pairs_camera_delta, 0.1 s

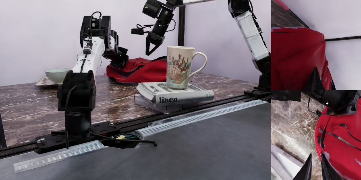R 60 -170 1083, -41 84 35, 25 -26 93, 23. L -47 -152 1275, 41 13 90, 34 -94 -2, 0. Camera 269, -1 -97 -25

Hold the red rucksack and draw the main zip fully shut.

R: position x=-15 y=+15 z=+12 rotation rx=-1.1 ry=-4.7 rz=-1.8 grip=+1 | L: position x=-3 y=+6 z=+0 rotation rx=-1.6 ry=-1.0 rz=+0.2
